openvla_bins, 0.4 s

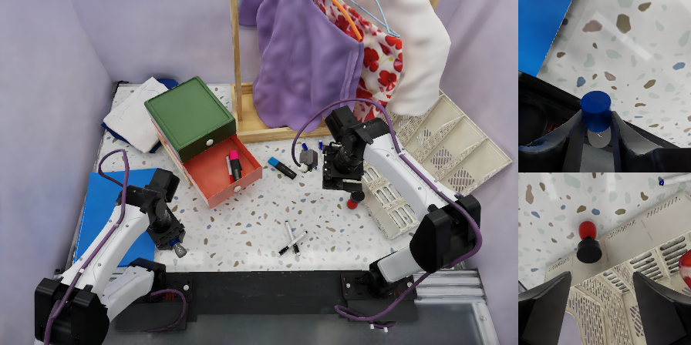R 244 15 922, -6 36 93, 6 -93 37, 69. L -234 189 910, -8 41 91, 79 -54 30, 26. Camera 973, 1 -48 -88

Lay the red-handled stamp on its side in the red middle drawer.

141 132 131 122 124 113 206 128 128 128 128 128 128 0
